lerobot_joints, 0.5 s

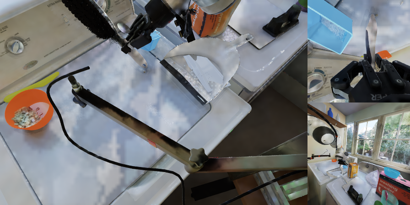R joints -4 40 50 -113 47 162 -86, 526 -482 91, 76 5 -65, 16 95 26, 23. Camera 566 -62 533, -13 -44 -89, -96 28 0
{"j1.pos": -3.5, "j2.pos": 40.1, "j3.pos": 49.5, "j4.pos": -112.6, "j5.pos": 47.1, "j6.pos": 162.4, "j7.pos": -85.8, "grip.pos": 28}

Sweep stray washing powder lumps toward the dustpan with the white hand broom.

{"j1.pos": -3.2, "j2.pos": 42.8, "j3.pos": 49.7, "j4.pos": -111.6, "j5.pos": 47.2, "j6.pos": 164.0, "j7.pos": -87.8, "grip.pos": 0}
